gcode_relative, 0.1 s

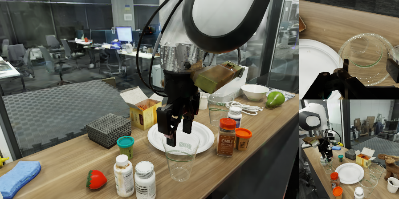R 513 92 116, 0 0 -100, -3 100 0, 61. Camera 289 432 376, 63 -68 -37, -74 -67 -4

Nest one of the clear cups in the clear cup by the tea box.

G91 G1 X-0.2 Y-0.2 Z-2.2 A0.0 B0.0 C0.0 S61.2
